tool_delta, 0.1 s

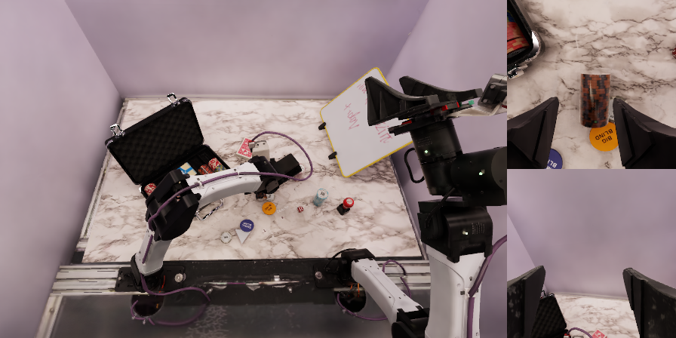R 244 308 358, -27 -42 86, 88 24 40, 83. L 33 813 429, -16 76 63, 97 2 23, 57. Camera 889, 2 86 51, 100 -2 0

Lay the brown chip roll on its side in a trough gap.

R500500500 L494510503498499500501
